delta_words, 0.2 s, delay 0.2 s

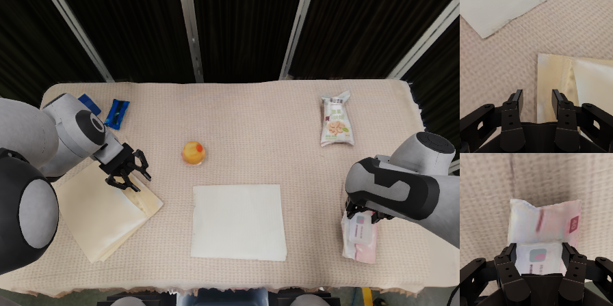R 377 797 118, -6 95 -30, 98 -1 -21, 56. L -282 826 229, 42 82 -38, -64 -3 -77, 37. Camera 873, 0 93 37, 100 0 0

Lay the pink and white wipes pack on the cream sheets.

R left 143 up 41 away 13 cw 25 tipleft 1 close 40 L right 68 up 92 near 19 tipaway 3 ccw 16 tipleft 5 open 40
